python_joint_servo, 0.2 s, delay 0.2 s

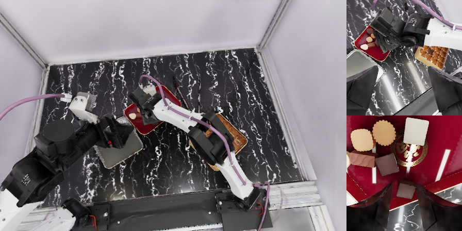R joints 43 132 103 -42 13 31, 376 17 27, 40 6 -91, 17 -99 1, 44. L joints -41 55 67 -35 -3 -26, 234 105 331, 74 -54 -40, -41 -83 37, 87. Camera -19 -45 915, 41 -3 -91, -9 -100 -1
right.servo_j([0.748, 2.304, 1.803, -0.728, 0.233, 0.543])
right.gripper.move(0.044)
left.servo_j([-0.707, 0.964, 1.164, -0.617, -0.058, -0.450])
left.gripper.move(0.087)

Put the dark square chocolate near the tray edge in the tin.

right.gripper.move(0.014)
